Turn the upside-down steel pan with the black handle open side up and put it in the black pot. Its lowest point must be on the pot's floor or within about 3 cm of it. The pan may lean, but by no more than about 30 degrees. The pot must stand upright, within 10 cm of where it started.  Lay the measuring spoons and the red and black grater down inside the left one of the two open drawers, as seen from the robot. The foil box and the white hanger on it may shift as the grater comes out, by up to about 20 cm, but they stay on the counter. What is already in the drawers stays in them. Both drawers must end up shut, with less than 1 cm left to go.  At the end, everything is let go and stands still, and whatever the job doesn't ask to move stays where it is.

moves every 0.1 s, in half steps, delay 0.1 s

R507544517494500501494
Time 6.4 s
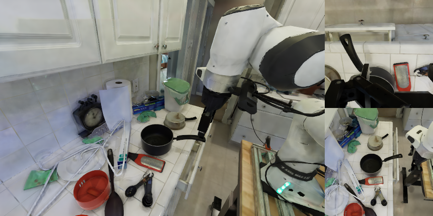C530 R549575342504599514451514414084e663479323

R516586536491498503494
R522626552486498502488
R528648561483496503493
R528654561482498505488
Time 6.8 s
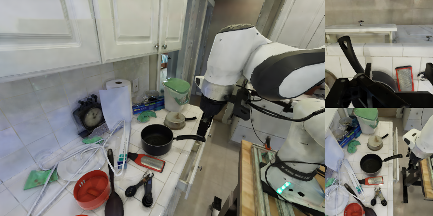C530 R552588347503599510451511413071e659478325

R527654560481498506494
R522648552484498506492
R517642546488498504500
R510628538491498503500
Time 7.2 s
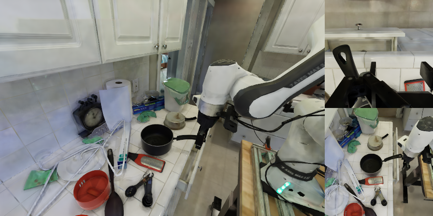C530 R556610356501600503452503412062e649477331

R506618533493498503500
R506582551
R510550570
R513522587
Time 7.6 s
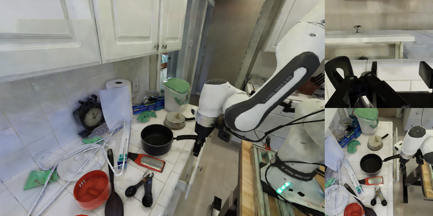C530 R558625361501600499451500413062e637477338

R511504596
R507496598
R505496598
R500498598
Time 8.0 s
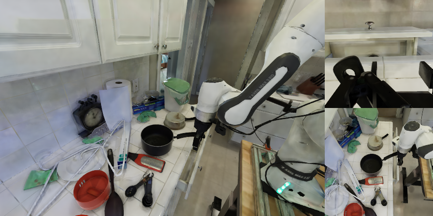C530 R559625373500600499451499413062e634478342

R499502597
R494502596
R493504595
R494502571
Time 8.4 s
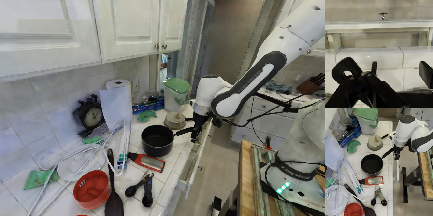C530 R559625386499600500451499413062e632479346

R497502549
R508490506
R518476471
R519474469
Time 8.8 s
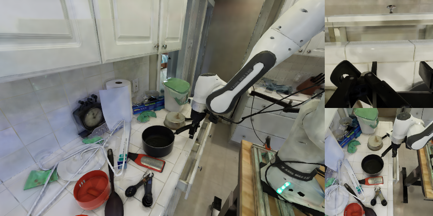C530 R558625390499600500451499413062e631479348

R518474474
R519478484
R518482488
R517486490
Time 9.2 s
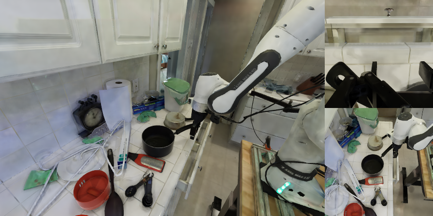C530 R559624387499600500453499412062e633479346

R513488492
R509490494
R504494498
hold
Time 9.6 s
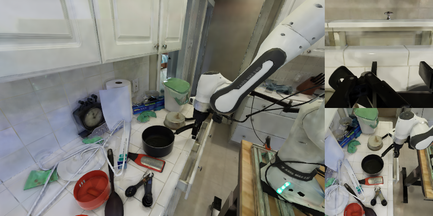C530 R561622386500600500452500412062e635478344

hold
R499504502
R499504502
R499504502
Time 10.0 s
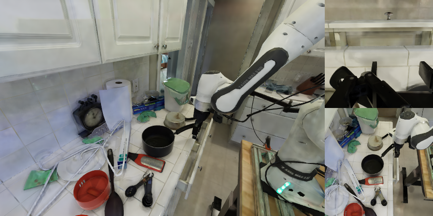C530 R561622386500600500452500412062e635478344

R497504500
R496504502
R497504500
R496504502
R496504502
R496504502
R496502502
R496502502
R496500502
R495500504
R496500502
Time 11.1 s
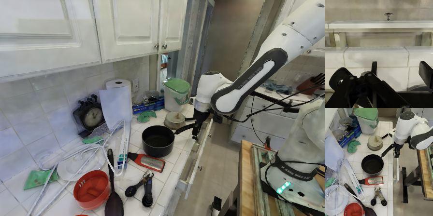C530 R561622386500600500453500412062e635478344

hold
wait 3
R498500474490500500500
R497500449480500498500
R495536433480500498500
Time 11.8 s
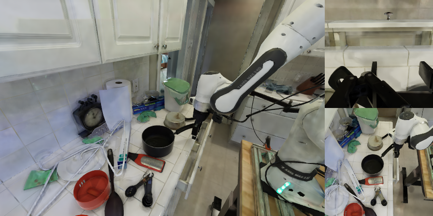C530 R560623385500600499452499412062e634478345

R493570429484498499500
R493614437493498500500
R493648447500498503500
R495656458507500505500
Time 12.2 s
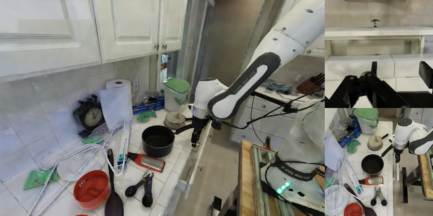C530 R559633376501600494453495412062e625481348

R498654467508502506500
R499642480511502505500
R500632493511502508500
R503616502511502508500
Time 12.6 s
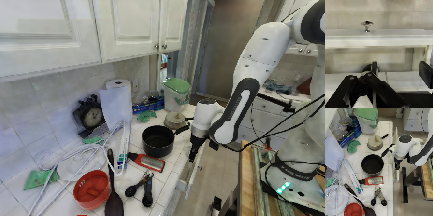C530 R559655370499600498453497412062e607491355

R504604505511500508500
R523572499509500504500
R540542489506500502500
R555518480
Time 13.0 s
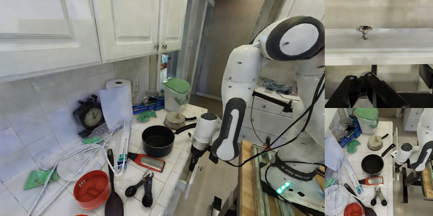C530 R560668369496600502453499412062e595500358

R573502473
R589498467
R601498460
R586496467
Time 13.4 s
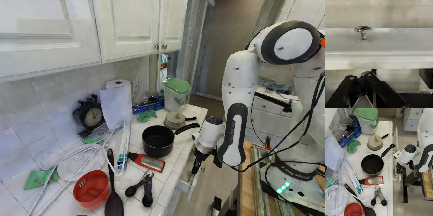C530 R566668366494600503453499412062e593502357

R566496478
R545496488
R529494496
R528494495
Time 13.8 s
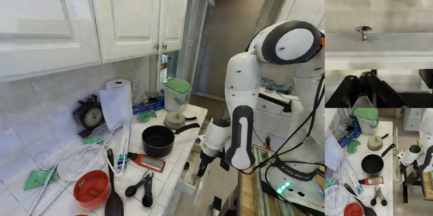C530 R571669363495600502453500412062e592502357

R528494495
R528494495
R528496495
R528496495
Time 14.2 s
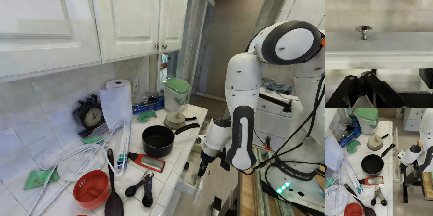C530 R571668363494600503453500412062e593502357

R528498495
R528498495
R501470508498502496500
R474444521
R465402519
R456362518
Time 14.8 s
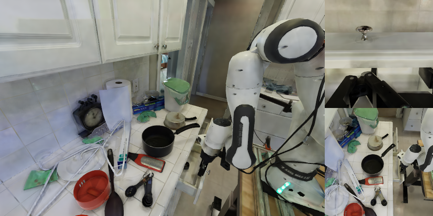C530 R571666363495600502453500412062e595499356

R443346502502508501500
R439344482503514502500
R426368446502528504500
R416394417499536504500
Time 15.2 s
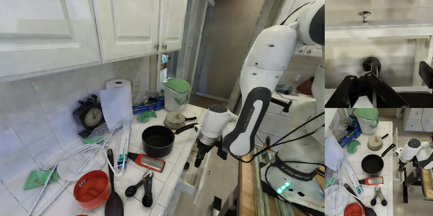C530 R562647363496600504447501415062e611486346

R407420403498544503500
R397436406498550503500
R387448414499554502500
R382454418502556501500
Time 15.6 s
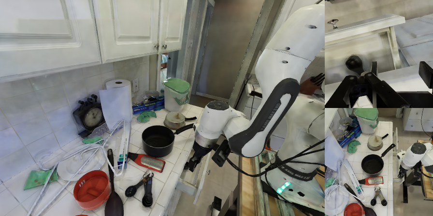C530 R551638346495600503429499430062e619482339

R377460421504560501500
R374468422507564500500
R369478426510568500500
R365486428513574499500
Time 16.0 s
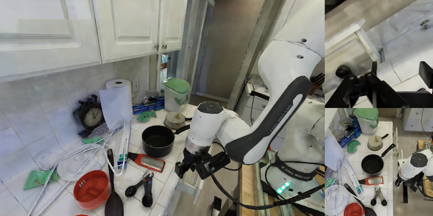C530 R537633332496600505410498456062e616483334

R362494433516578499500
R358500435518580498500
R355502438519582497500
R355504438522582496500
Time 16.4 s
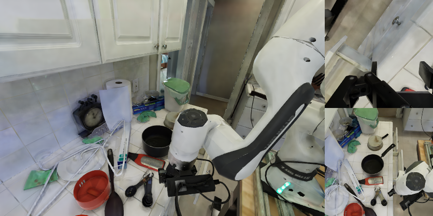C530 R522632320500599512400501495062e607489326

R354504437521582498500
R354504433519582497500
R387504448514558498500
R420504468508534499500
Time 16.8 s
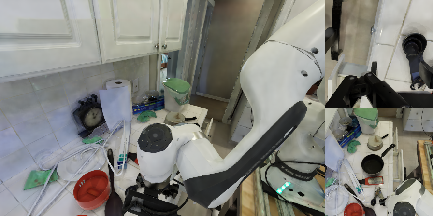C530 R506632311508598520406500534062e598497317

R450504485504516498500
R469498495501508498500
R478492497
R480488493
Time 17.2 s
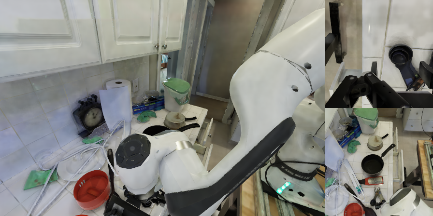C530 R501634310509597522408500539062e593502314

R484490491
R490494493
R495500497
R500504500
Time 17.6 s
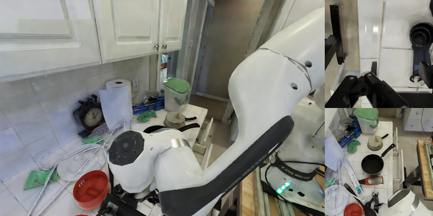C530 R499632309509597521409500541062e593503313

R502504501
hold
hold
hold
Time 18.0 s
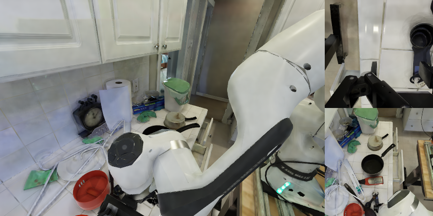C530 R499633310510597521409500541062e592503313

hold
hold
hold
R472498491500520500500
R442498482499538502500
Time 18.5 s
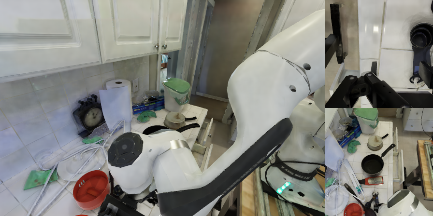C530 R499632309510597521409501541062e591505312

R415500475500554500495
R399508471502562501495
R420516481503546500495
R444520493503530500500
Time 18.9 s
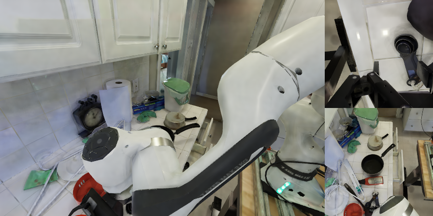C530 R489630305514598516422501562057e587510311

R470520501504516498500
R483514503503512500500
R491508503503508500500
R495504504500508500500
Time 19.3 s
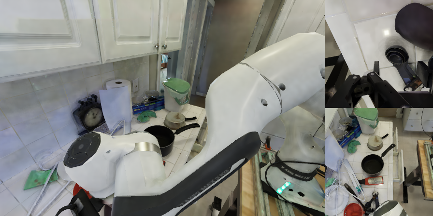C530 R485632304515597517424500565056e583516310

R497504505500506500500
R499504504
hold
R502502497
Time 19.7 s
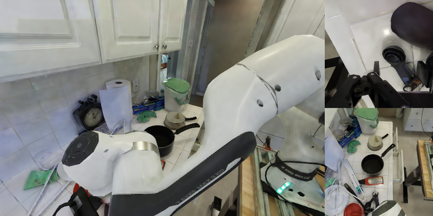C530 R485632305515597517426500567056e583517310

R502500497
hold
hold
hold
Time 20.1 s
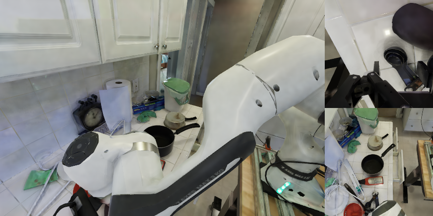C530 R485633305516597516426501568056e583517310

hold
R505518506510498510500
R509536508518496520500
R509546511518494520500
R515548510516494516500
R512540514510496510500e514502466
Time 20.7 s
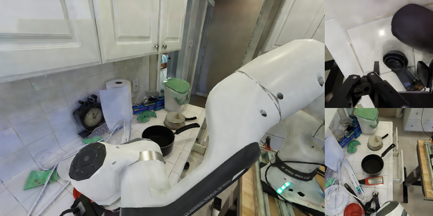C530 R486638305510597522426493567056e583517308

R505534521507498507500e509508470
R500532522504498508500
R499534516503498507500
R498526510501496506500
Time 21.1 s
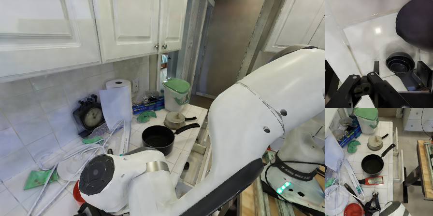C530 R487643307509596525426490567056e584518306

R498516506501496506500
R497508500498496506500
R496502499498496506500
R497500500498496506460
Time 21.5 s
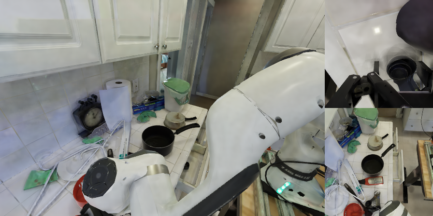C530 R487645308509596525426490567056e583519305

R499500502499496504460
R502500501499496504460
R503500500499498502460
R504502501500498500460
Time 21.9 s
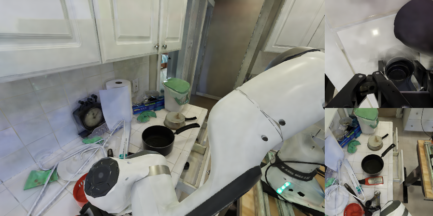C530 R486645308506597525426488566044e584519304

R504502501498500499460
R504502501498500499460
R504502501
R504502501
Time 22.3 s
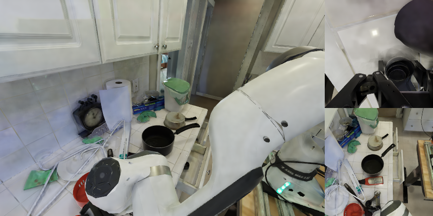C530 R486645308506597525425488565044e584519304

R504502501
R504502501
R522476496
R539452493
R555426487
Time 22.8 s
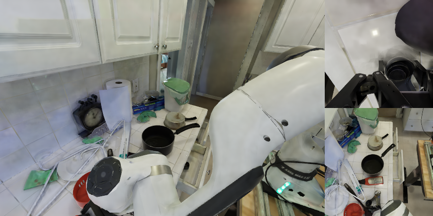C530 R488645308507597525426489566044e586517304

R560404483e569416495
R546416486e559432492
R531438490
R518464495
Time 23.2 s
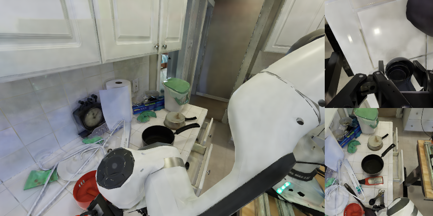C530 R495635306506597524425489566044e591510303

R507480500
R500486503
R496484499
R494484498
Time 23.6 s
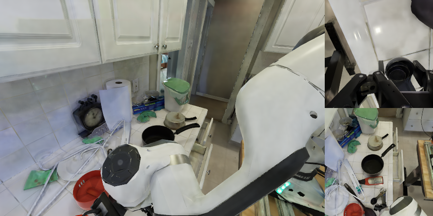C530 R496634306507597524426489566043e593507303

R495486497
R498490496
R498494499
hold
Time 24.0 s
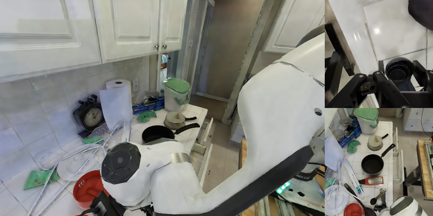C530 R496633306506597524425488566043e594507303

hold
hold
hold
hold
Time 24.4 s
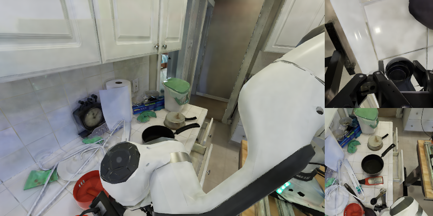C530 R496632306507597524426489566043e594507303

R497502500
R497502500
R533490518491478496490
R568476535480454493490
R603464552468436490490
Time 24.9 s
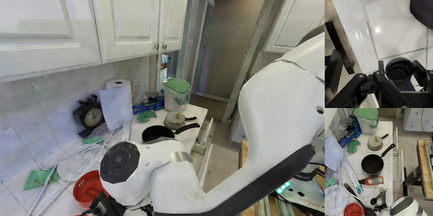C530 R498632307508597523420492560043e595504306

R624450560461428490490
R639440556455424491490
R644436549452422491490
R647438544452422491490
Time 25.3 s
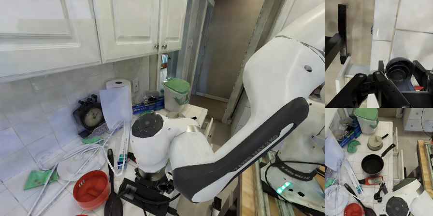C530 R513626318511599510404508528043e603493318

R646442543451422493490
R643450546457424492490
R645458550461424490490
R645466555468428487490
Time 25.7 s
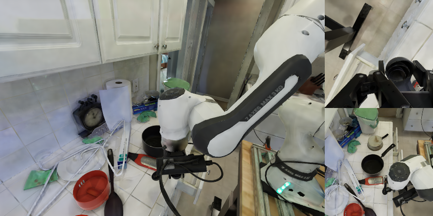C530 R532620327518598496402517486043e616484331

R641474559470432487490
R638486567479436485490
R638496579484438484490
R638502586489440485490
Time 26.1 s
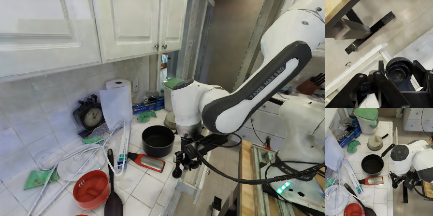C530 R552618337530595491415523453043e625480338

R635506589491440484490
R635508589493440485490
R635508589493440485490
R628512586492444487490
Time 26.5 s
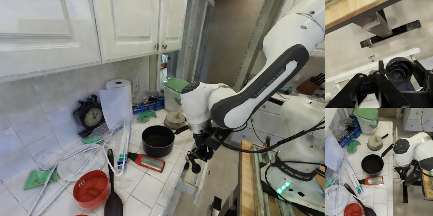C530 R571620351542591499435529429043e631479342

R621516582489446488490
R581544566482462495490
R548572550474478499490
R505602538469494505490
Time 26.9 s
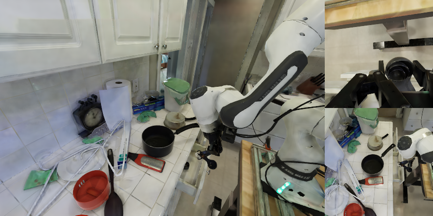C530 R585623361548588502453528416043e633478345

R480626532467504506490
R459632537477504508490
R447630548488502506490e327572489
R432616555505498511490e354572496
